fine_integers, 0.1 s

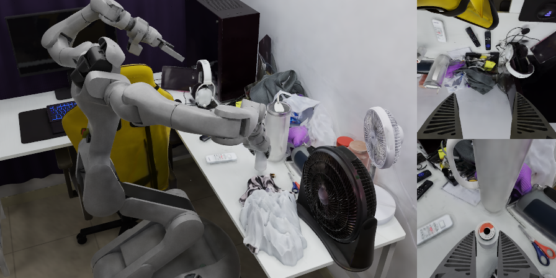R 552 -86 112, 39 39 -83, 71 -71 0, 47. L 345 338 419, 78 1 -63, -1 100 0, 118. Camera -242 -1443 1252, 32 76 -56, 92 -38 0
55241,-8550,11199,-25971,-10790,-7797,4658,34519,33806,41858,-131,22509,77,11836

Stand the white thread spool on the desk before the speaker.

55435,-8567,11291,-25940,-10804,-7851,246,34519,33806,41858,-131,22509,77,11830
